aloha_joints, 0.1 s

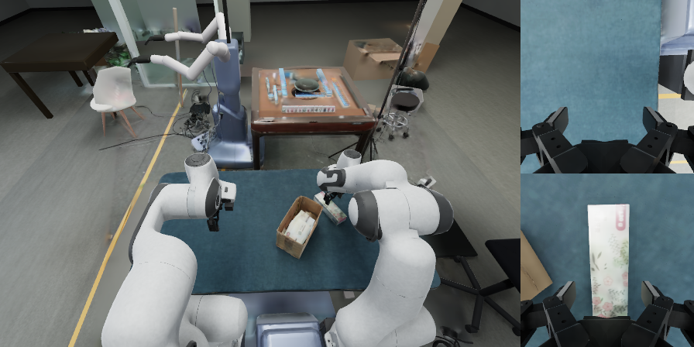R joints 7 22 -9 -121 6 142 -83, 578 -270 107, 0 0 -100, 53 -85 0, 75. L joints 1 -41 1 -154 0 113 46, 330 259 319, 1 -1 -100, -100 -2 -1, 85. Camera -110 71 1090, 66 3 -75, 4 -100 -1
[0.018, -0.722, 0.016, -2.683, -0.004, 1.971, 0.797, 1.00, 0.126, 0.376, -0.161, -2.113, 0.100, 2.478, -1.455, 0.88]

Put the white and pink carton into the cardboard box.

[0.018, -0.722, 0.016, -2.683, -0.004, 1.971, 0.797, 1.00, 0.117, 0.439, -0.150, -2.112, 0.116, 2.541, -1.467, 0.88]
